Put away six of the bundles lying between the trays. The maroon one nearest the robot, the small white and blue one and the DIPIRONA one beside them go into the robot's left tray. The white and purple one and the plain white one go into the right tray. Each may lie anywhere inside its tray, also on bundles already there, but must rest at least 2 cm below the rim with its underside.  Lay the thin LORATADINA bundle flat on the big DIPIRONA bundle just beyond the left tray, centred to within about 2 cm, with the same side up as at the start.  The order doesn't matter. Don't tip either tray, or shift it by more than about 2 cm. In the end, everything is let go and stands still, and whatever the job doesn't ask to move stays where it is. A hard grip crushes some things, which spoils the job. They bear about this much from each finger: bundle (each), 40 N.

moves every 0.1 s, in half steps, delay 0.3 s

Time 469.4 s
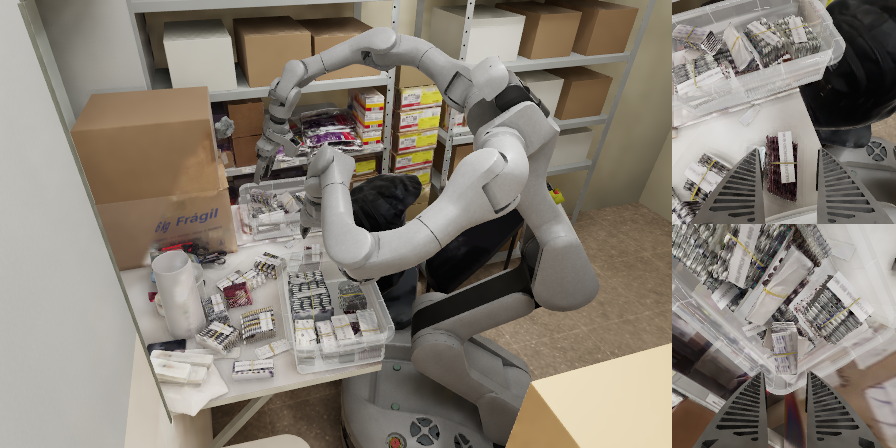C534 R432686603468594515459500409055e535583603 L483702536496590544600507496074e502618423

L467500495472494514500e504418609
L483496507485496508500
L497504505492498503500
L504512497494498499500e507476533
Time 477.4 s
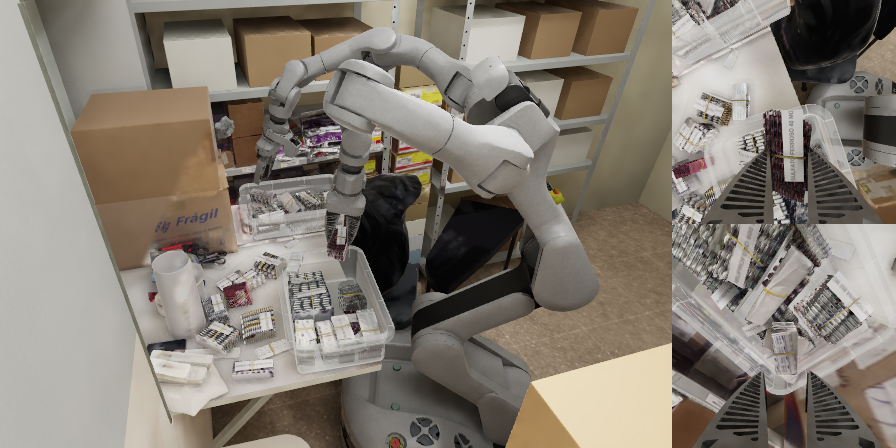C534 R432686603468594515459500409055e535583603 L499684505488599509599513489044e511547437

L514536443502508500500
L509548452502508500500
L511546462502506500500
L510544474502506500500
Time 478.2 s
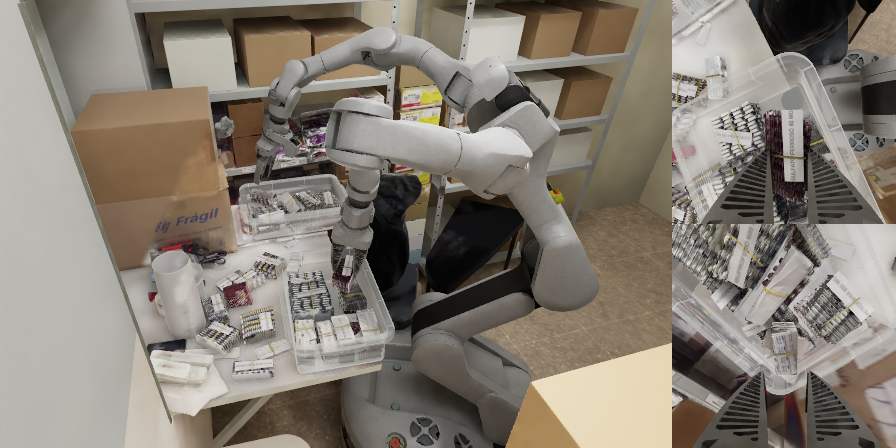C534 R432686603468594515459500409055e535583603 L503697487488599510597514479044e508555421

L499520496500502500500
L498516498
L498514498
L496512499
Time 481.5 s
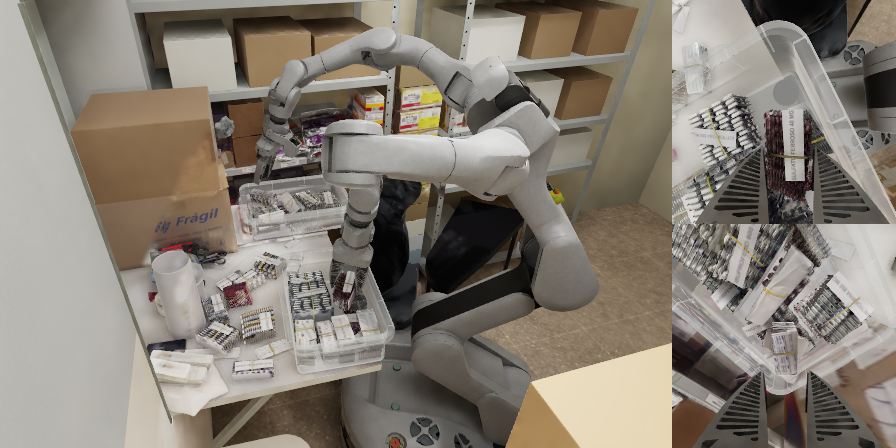C534 R432686603468594515459500409055e535583603 L504707484489599511596513477062e505562420

L456446561507494493500
L456466561507494493500
L458474561505496493500e487510524
L458484561505496493500e484518529
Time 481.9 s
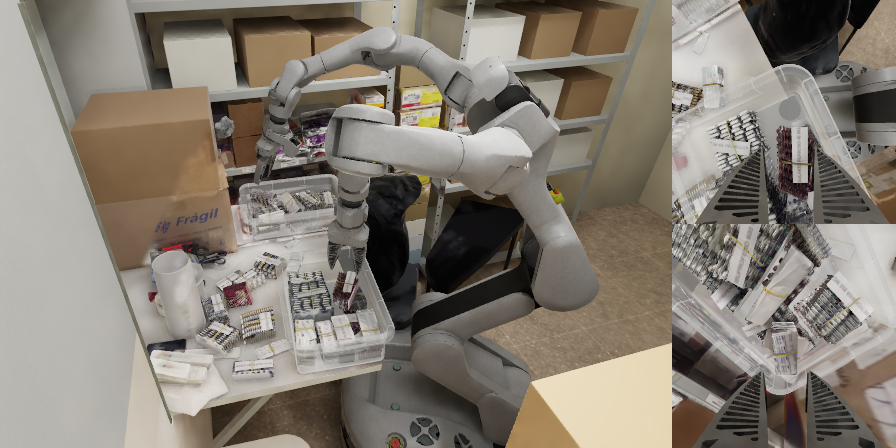C534 R432686603468594515459500409055e535583603 L502695492496599515598507480062e508556419

L460496555503494493500
L458496561505494493500
L474496540
L471500539504498497500
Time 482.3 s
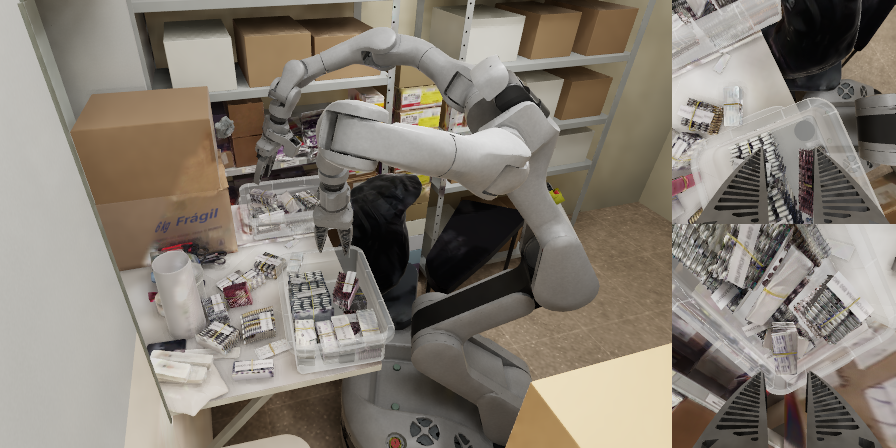C534 R432686603468594515459500409055e535583603 L494689504501598519599503483062e506556424

L462502554504498497500
L455502563504496497500
L475502538e488522526
L473510536e488528528
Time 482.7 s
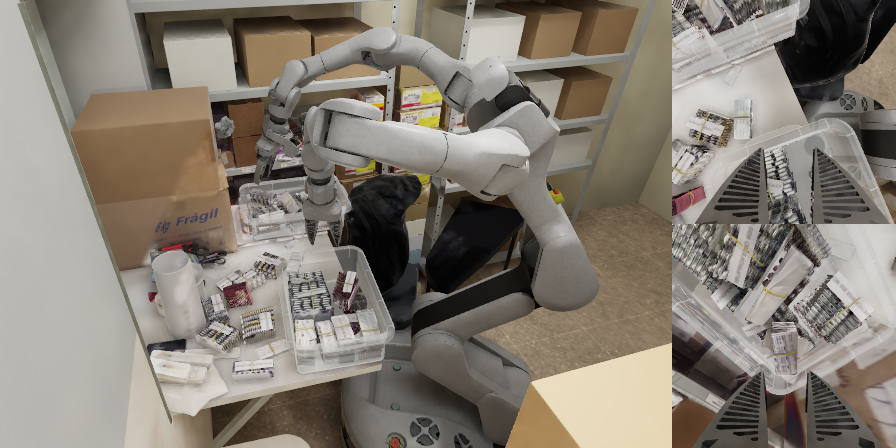C534 R432686603468594515459500409055e535583603 L486689515504597522599499486062e504559431

L461524540
L455526551
L456536547
L457548537
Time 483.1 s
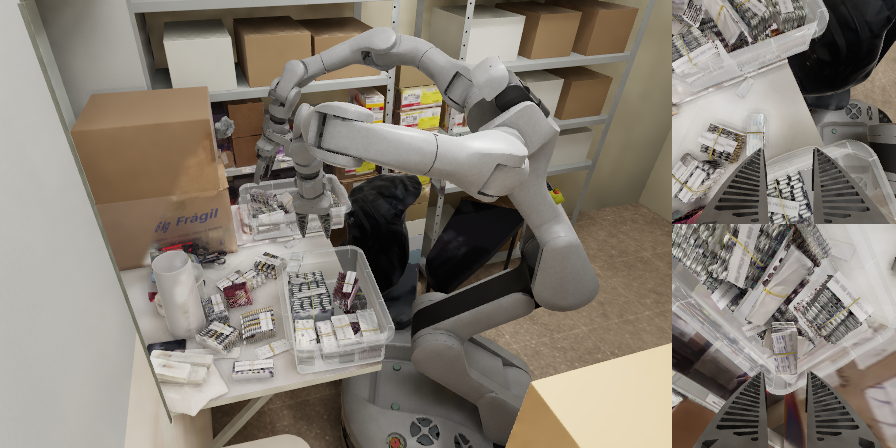C534 R432686603468594515459500409055e535583603 L481690523504597523599499487062e502562438

L460552532
L479532519
L486532512
L479538511
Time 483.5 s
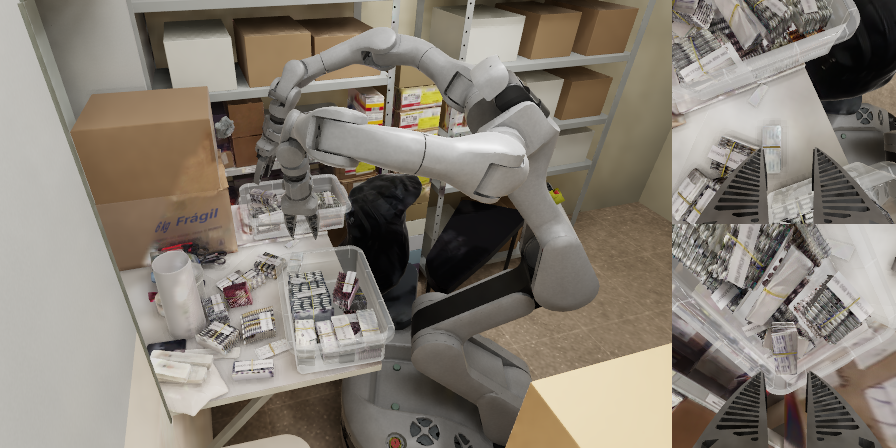C534 R432686603468594515459500409055e535583603 L471697531504597523599499488062e501568449

L481538511e494538517
L485532510e496534513
L491526505
L492522503
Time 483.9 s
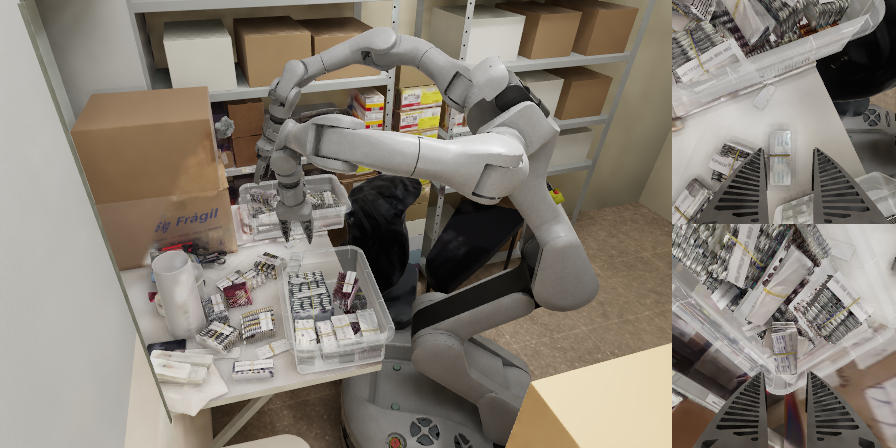C534 R432686603468594515459500409055e535583603 L467704534504597523599499487062e500574455

L494518501
L496516501
L494514501
L494514501
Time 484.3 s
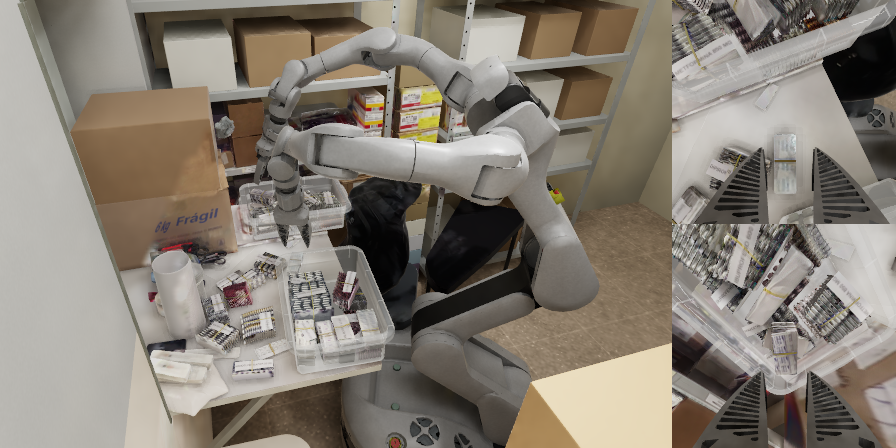C534 R432686603468594515459500409055e535583603 L466708535504597523599499487062e499579457

L496514501
L496514501
L494510499
L496506499
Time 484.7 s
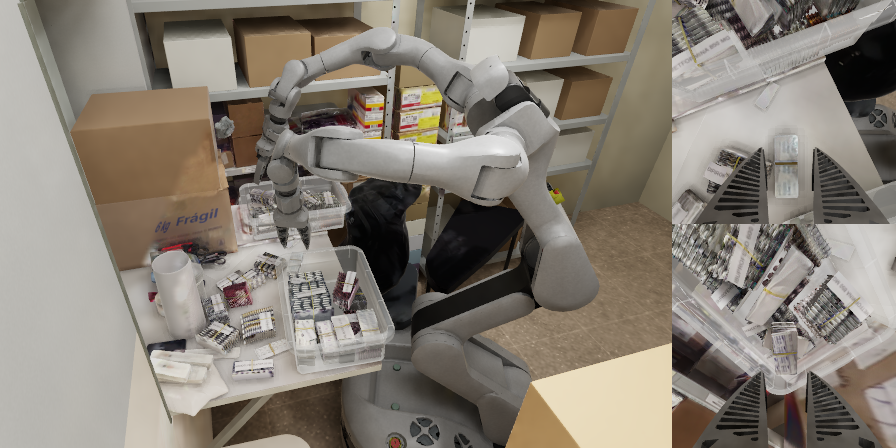C534 R432686603468594515459500409055e535583603 L465711536505597523599498487062e499580458

L496502499
L496502499
L496502499
L496502499
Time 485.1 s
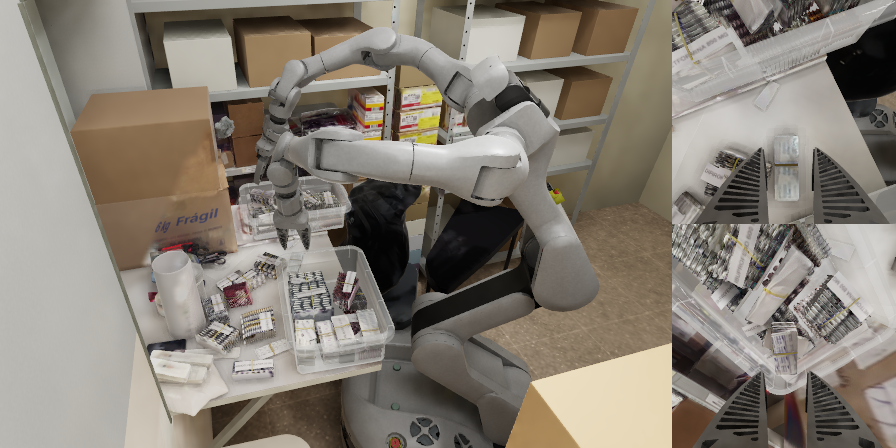C534 R432686603468594515459500409055e535583603 L465712536504597523599499487062e499581458

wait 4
L500508500500502500495
L500516498500502500495
L502518500
L502518500500502500500
L500518500
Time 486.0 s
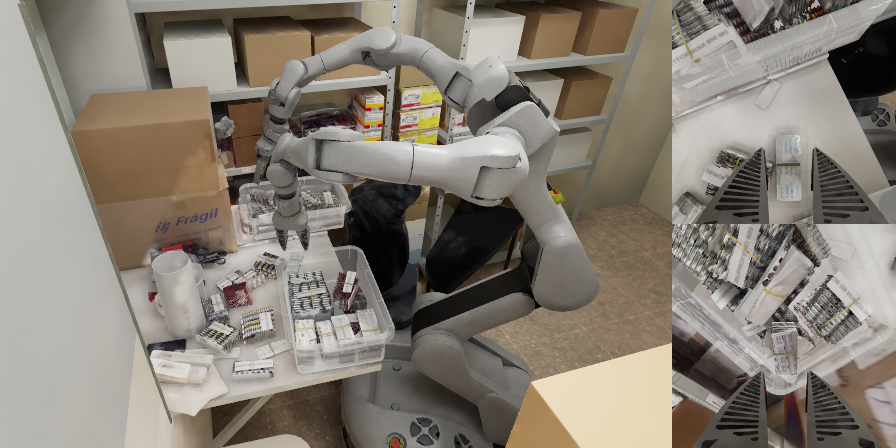C534 R432686603468594515459500409055e535583603 L464713536504597523599499487058e499582459

L500518500
L502520500
L502520500
L500518500
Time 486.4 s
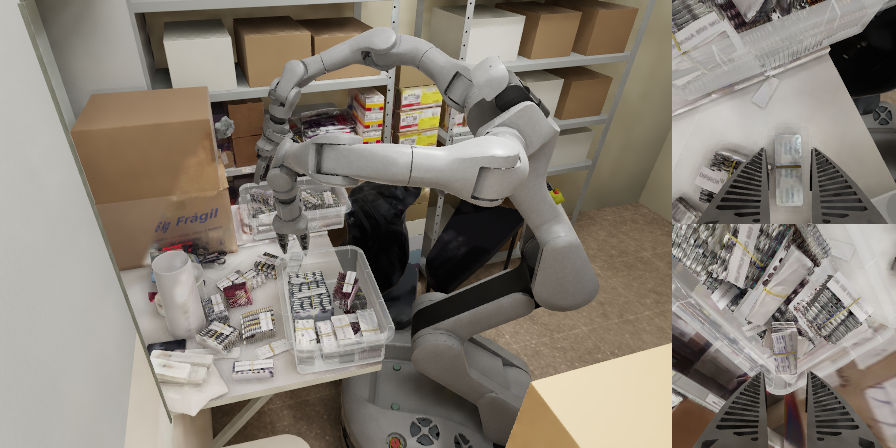C534 R432686603468594515459500409055e535583603 L464717535504597523599499486056e499585459

L498514500
L498512500
L500512502
L500512502
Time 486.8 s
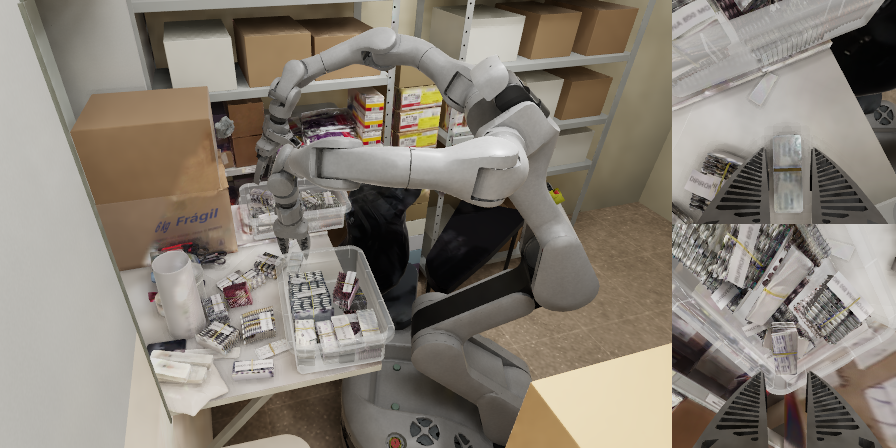C534 R432686603468594515459500409055e535583603 L465720535505597523599499486056e499587460

L498510500
L498508500
L500504500
hold
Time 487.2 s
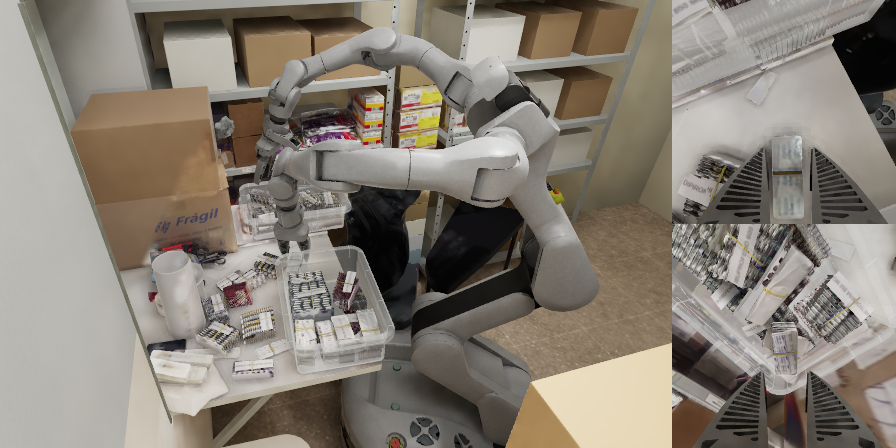C534 R432686603468594515459500409055e535583603 L465723535505597523599499486056e499588461

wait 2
L500500500500500500495
L500500500500500500495
L500500500500500500492
L500500500500500500492
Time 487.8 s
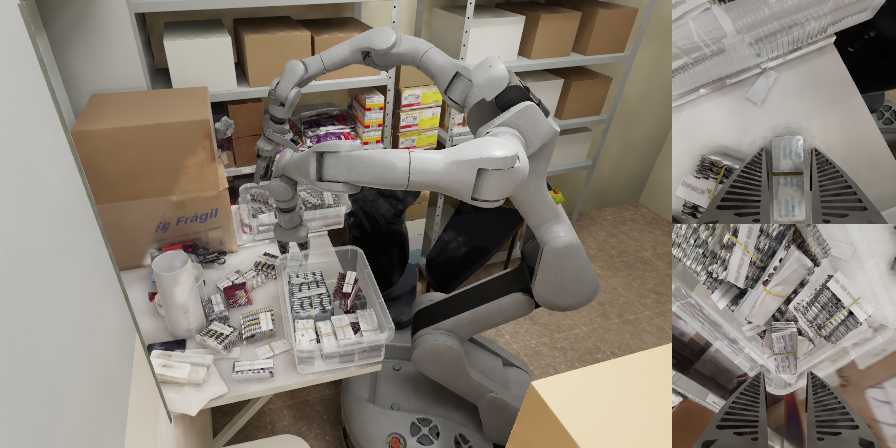C534 R432686603468594515459500409055e535583603 L465723535504597523599499486055e499589461

L500500500500500500492
L500500500500500500492
L500500500500500500492
L500500500500500500492
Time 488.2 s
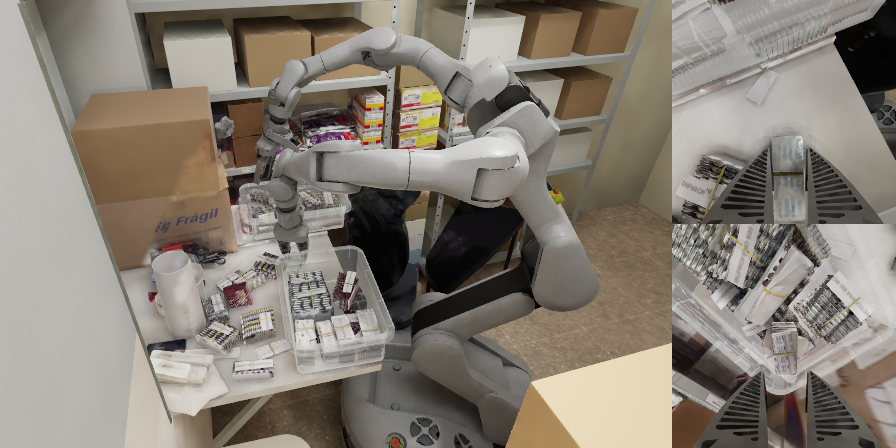C534 R432686603468594515459500409055e535583603 L465723535504597523599499486043e499589461

L500500500500500500492
L500500500500500500492
L500500500500500500495
L500500500500500500495
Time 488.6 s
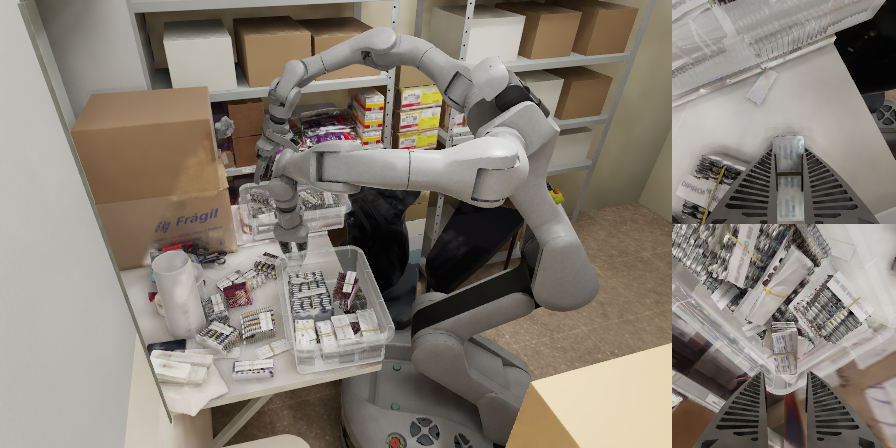C534 R432686603468594515459500409055e535583603 L465723535504597523599499486033e499589461

L500500500500500500506
hold
hold
hold
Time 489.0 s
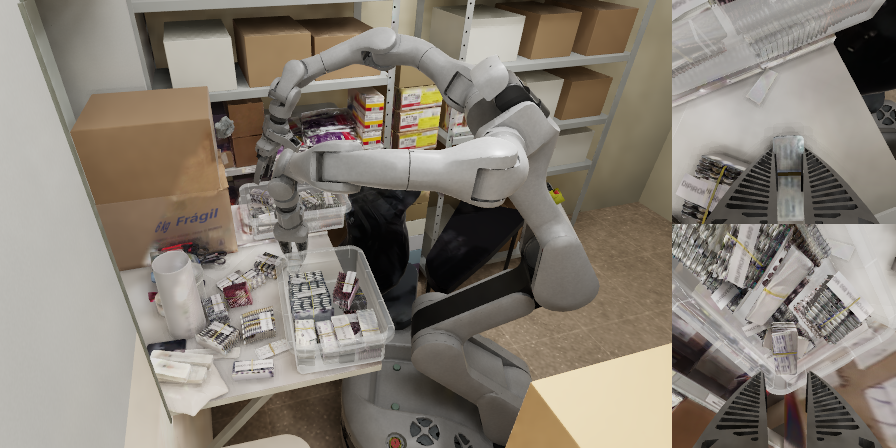C534 R432686603468594515459500409055e535583603 L465723535504597523599499486032e499589461

L504474516500488500500
L508448529500478500500
L507416531500468500500
L504402524500462500500
L497396507498462500500
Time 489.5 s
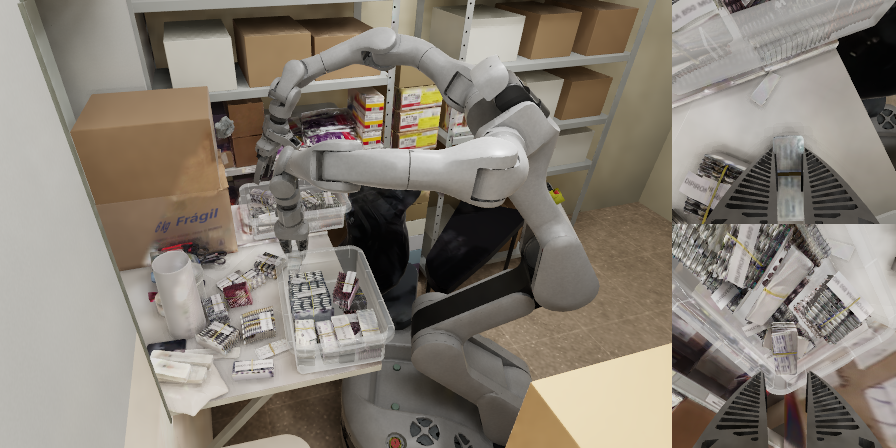C534 R432686603468594515459500409055e535583603 L465720537503597524600499491032e499587460

L493396493498462498500
L495406466498462500500
L495418442498462500500
L503448425498466500500
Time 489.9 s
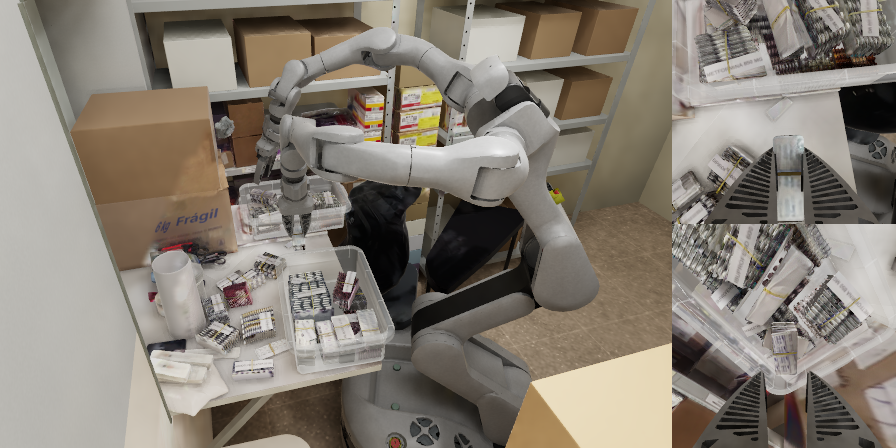C534 R432686603468594515459500409055e535583603 L466700542497597524598498518032e499580458

L501466423498470500500
L500476429500472500500e506454434
L500482433502474502500e510454434
L498480434503472504500
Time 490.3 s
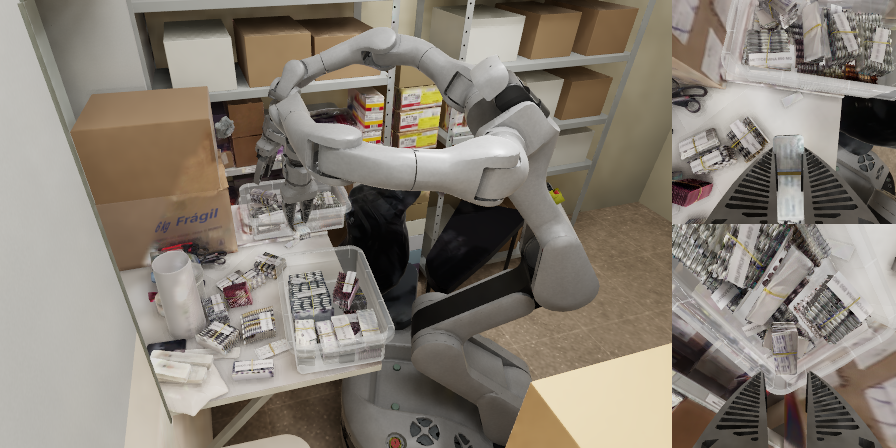C534 R432686603468594515459500409055e535583603 L468687530491597521590498544032e498575444

L502486433500472502500
L504500435500474502500
L506512434502472502500
L509514440502474500500
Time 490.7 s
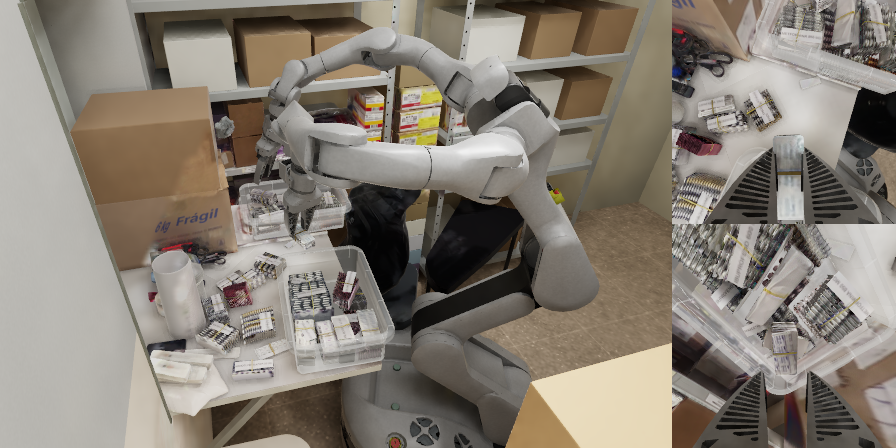C534 R432686603468594515459500409055e535583603 L469685515487597519579499561032e500570430

L508534458502474498500e510488474
L504554471502472500500e503494495
L499528492502482502500
L500530500502492500500
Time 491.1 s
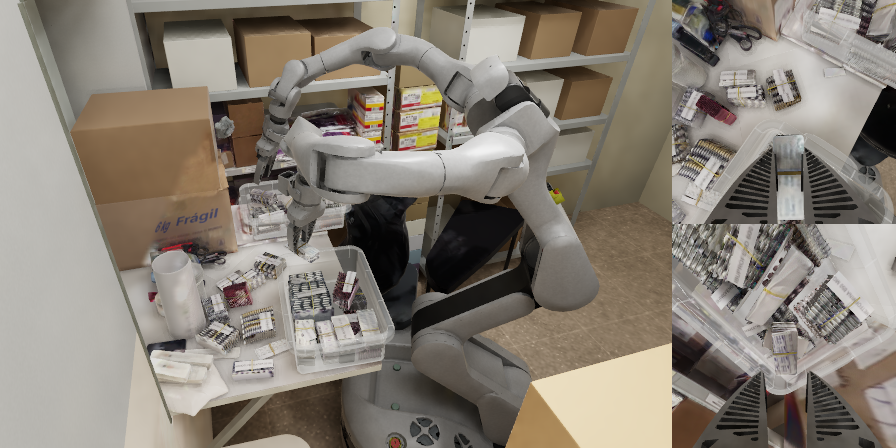C534 R432686603468594515459500409055e535583603 L470689504484597516568499573032e502570421

L502542500500494500500
L504546499e493504523
L504538501500496500500e496494525
L495518507
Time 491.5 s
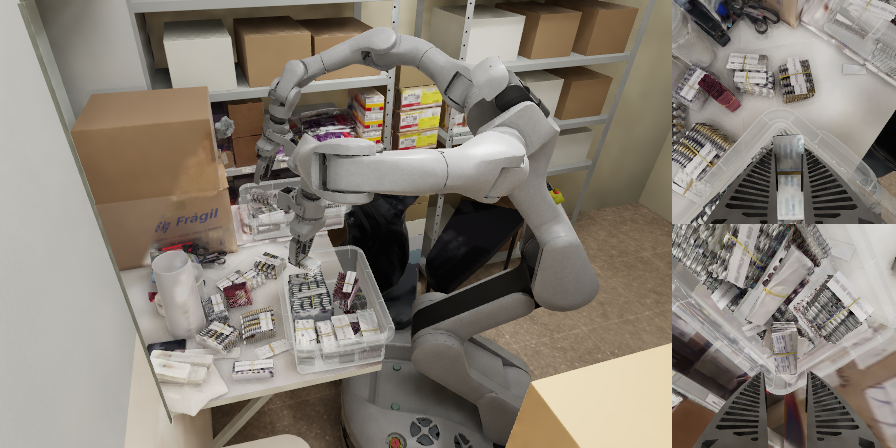C534 R432686603468594515459500409055e535583603 L470697501481597515560499580032e502570420

L497514507
L501516504
L500516502e498492516
L498514502e501488518
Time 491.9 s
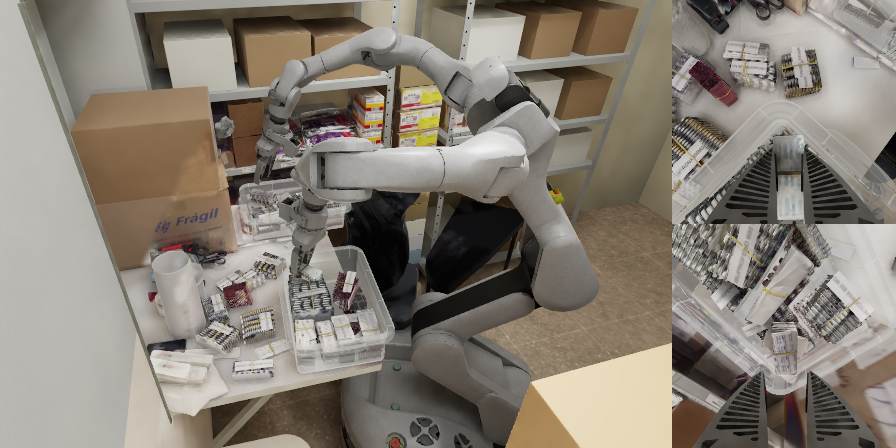C534 R432686603468594515459500409055e535583603 L471705501481597514558499582032e500571424

L493504507
L495506505
L496508503
L498510502
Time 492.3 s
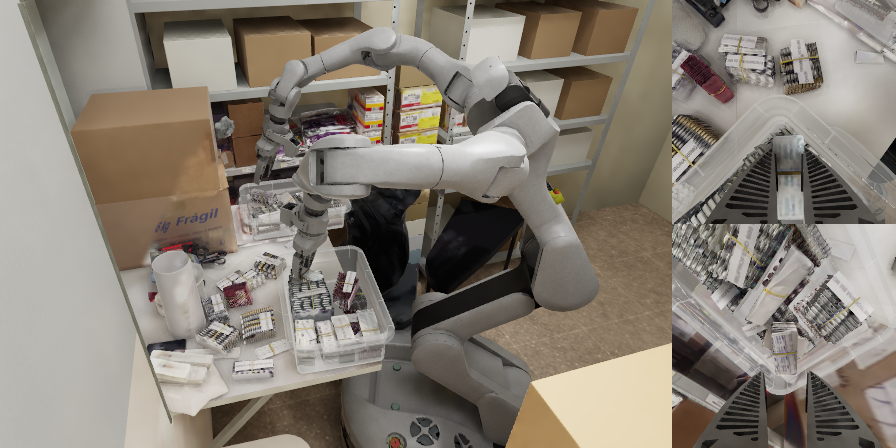C534 R432686603468594515459500409055e535583603 L471708501481597514558499582032e500571426

L498506502e499492510
Le501490510
L498496502
L498496502
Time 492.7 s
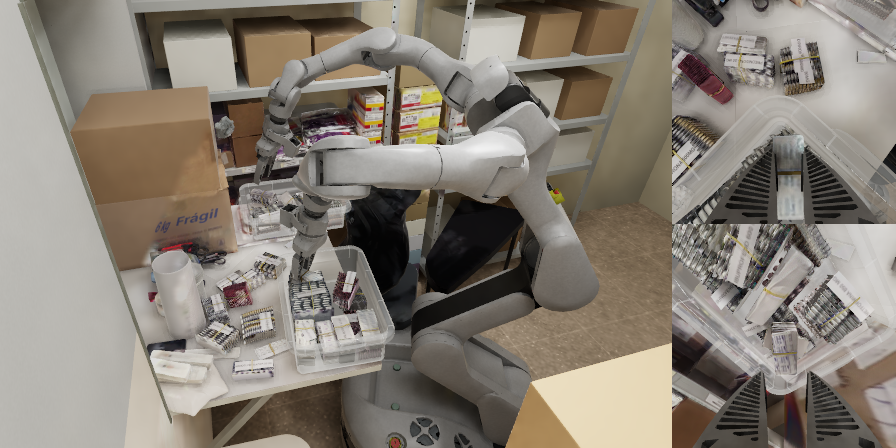C534 R432686603468594515459500409055e535583603 L471710501481597514558499582032e500571427

hold
hold
hold
hold
hold
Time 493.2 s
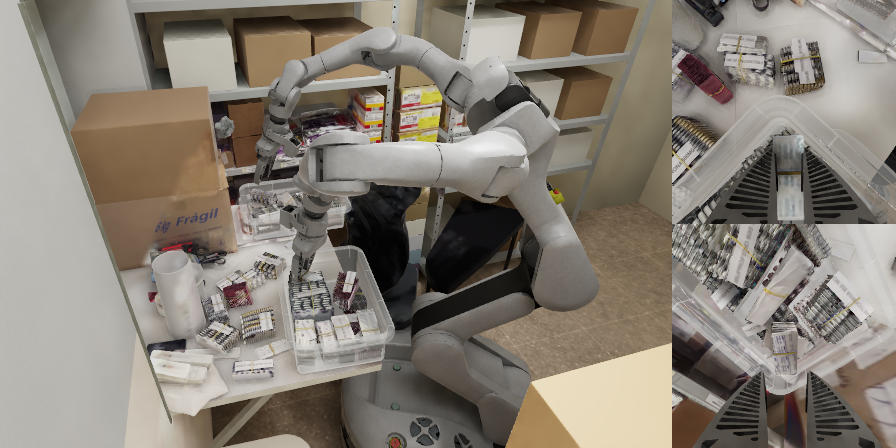C534 R432686603468594515459500409055e535583603 L471710501481597514558499582032e500571428

hold
L502500500500500498519
L502500500500500498519
L500500500500500500512
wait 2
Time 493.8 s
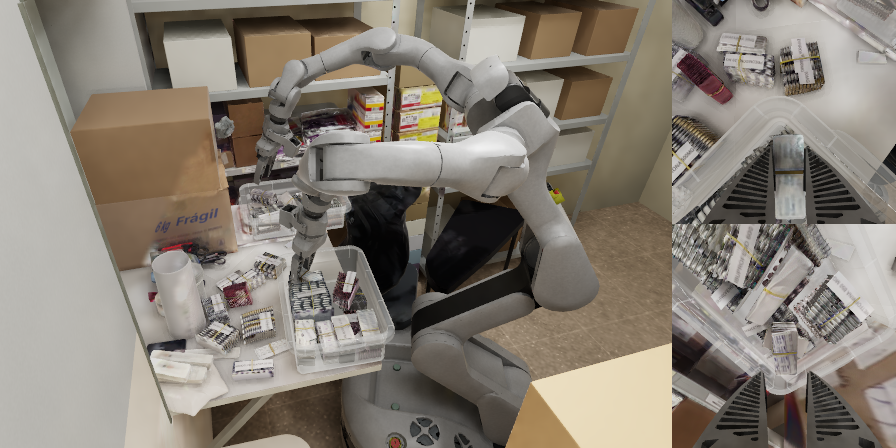C534 R432686603468594515459500409055e535583603 L471710501482597514557499582048e500570428

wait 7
L503474495
L508448489
L485422492
L459410498
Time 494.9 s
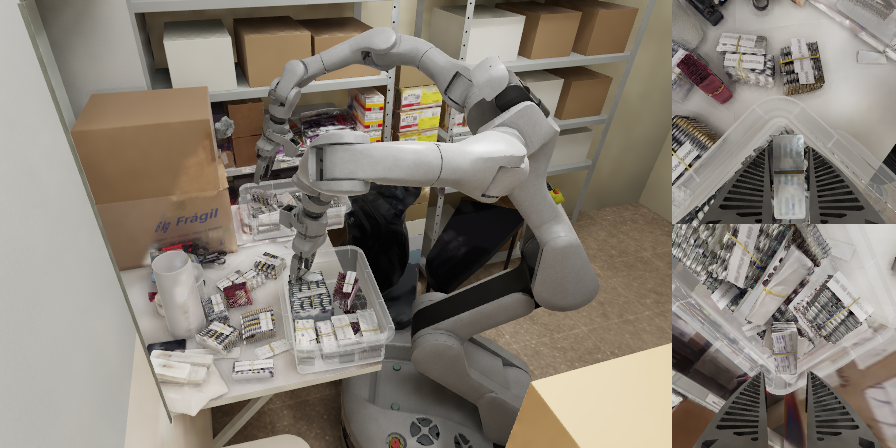C534 R432686603468594515459500409055e535583603 L471708501482597515557499582050e501568427

L439430513500498502500
L437456526500494500500
L455476523
L458496532500494498500
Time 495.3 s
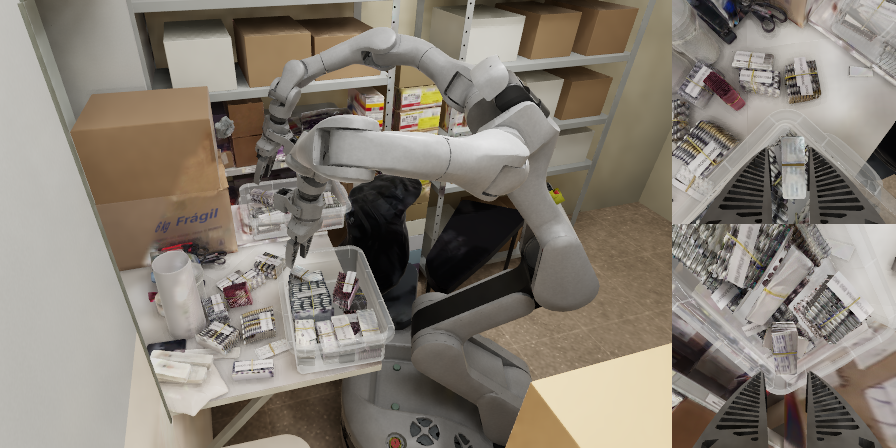C534 R432686603468594515459500409055e535583603 L465693501481597515557499582050e503562427

L458512543499492496500
L455520549499492496500
L474516532
L487528534501496496500
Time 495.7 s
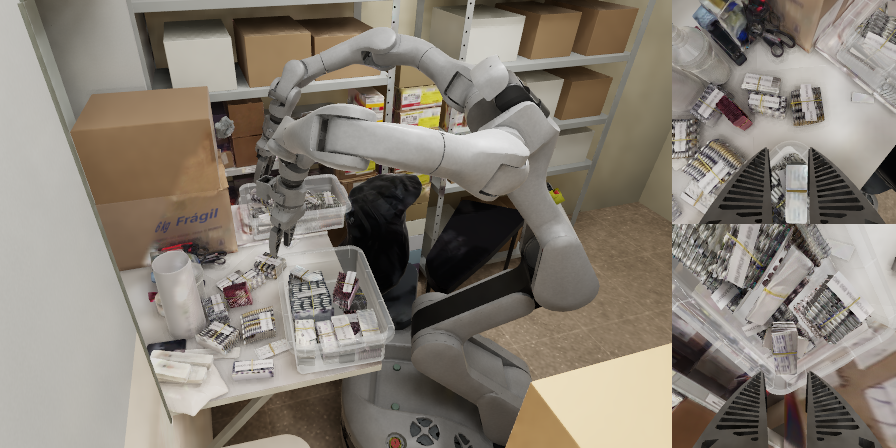C534 R432686603468594515459500409055e535583603 L454690508481597514552498585050e502562435

L484540545501492494500
L484550553501490494500
L495534535499496496500
L506536527499496494500
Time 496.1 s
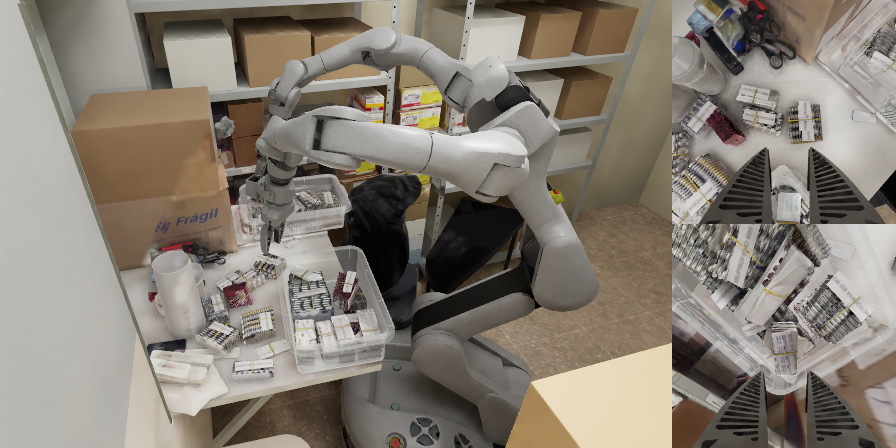C534 R432686603468594515459500409055e535583603 L449694514482597513549497587050e501567444

L504538528501494494500e494546525
L504540526501496496500e495548519
L504542514499496496500
L504530512
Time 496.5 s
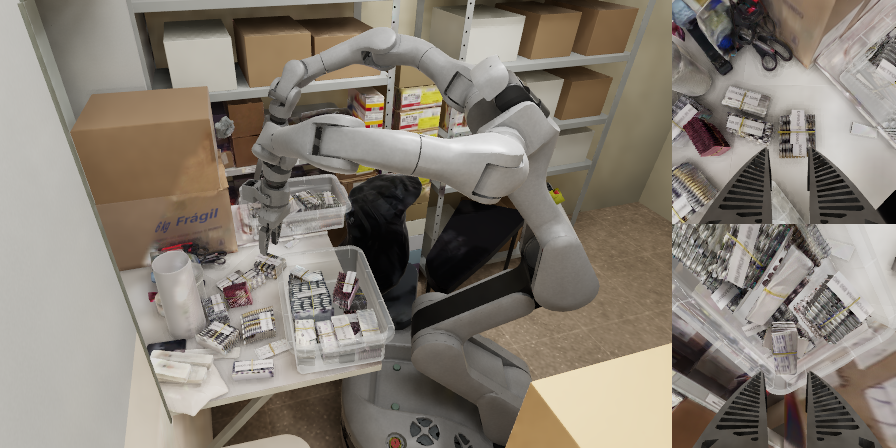C534 R432686603468594515459500409055e535583603 L446701522484598513544495590050e500574454

L503522508
L503520506
L503518504
L502516502
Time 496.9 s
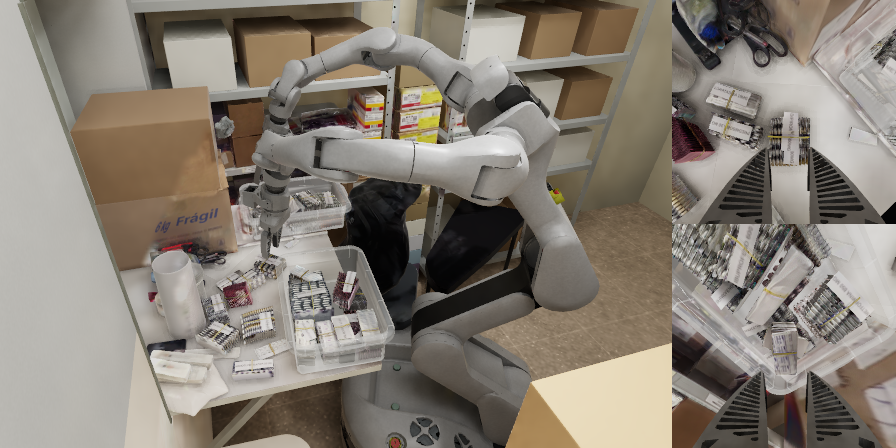C534 R432686603468594515459500409055e535583603 L447708526486598513541494591050e499581458

L500514500
L498514500e498518500
L498514500500498498500e498520500
L503516495
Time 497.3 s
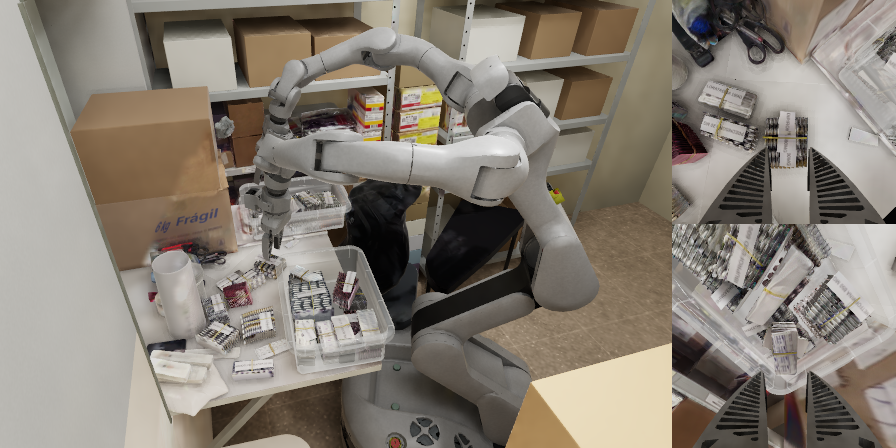C534 R432686603468594515459500409055e535583603 L447710527486598513542494591050e499583460

L501510496
hold
hold
hold
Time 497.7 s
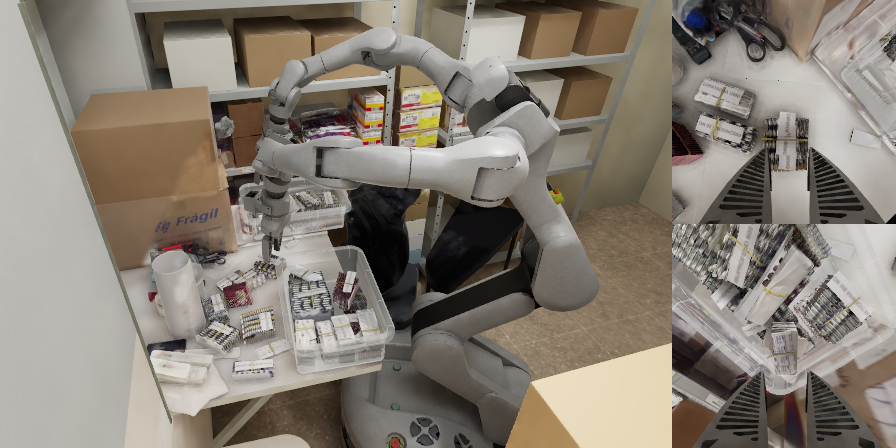C534 R432686603468594515459500409055e535583603 L447712527487598513541493591050e499586460

hold
hold
hold
hold
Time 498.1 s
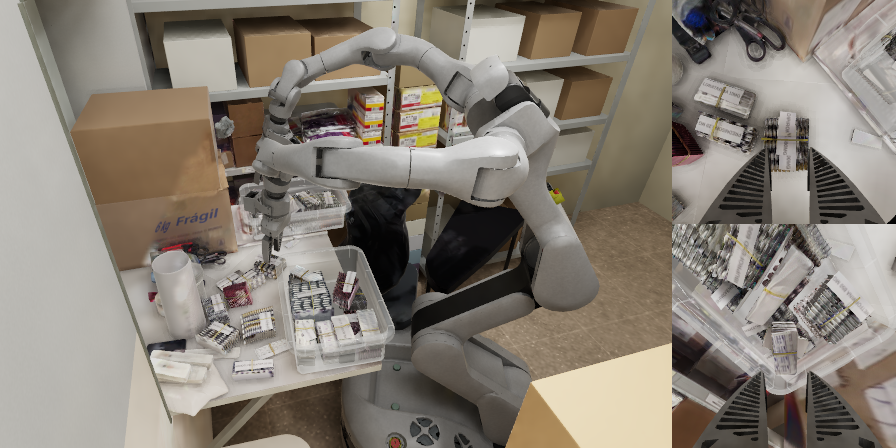C534 R432686603468594515459500409055e535583603 L447712527487598513541493591050e499586460

L502504500500500500534
L502506498500500500534
L502508500500502500518
L502510500
L504514497
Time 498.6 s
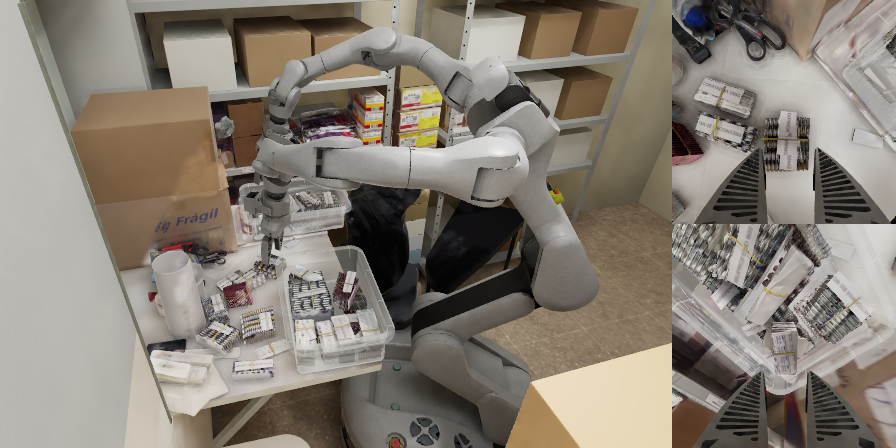C534 R432686603468594515459500409055e535583603 L447713527487598513541494591073e499587460

L505518495
L503520495
L502520498
L500520498
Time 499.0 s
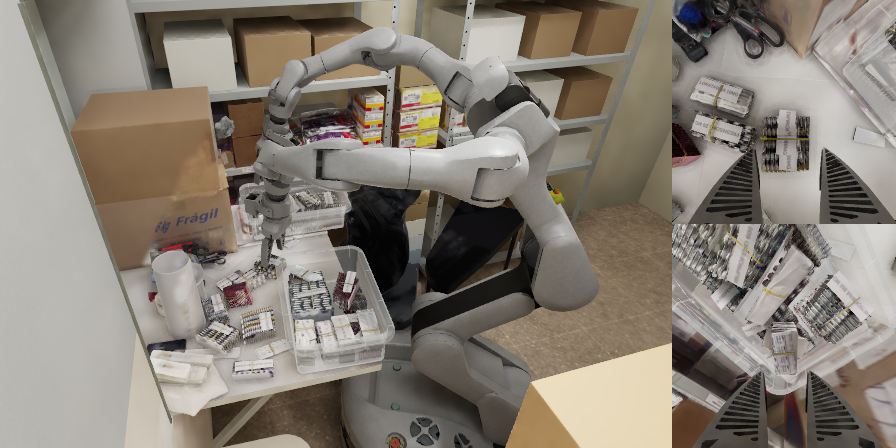C534 R432686603468594515459500409055e535583603 L447715527487598513542494591082e499588460

L498518498
L498518498
L498516498
L498512498
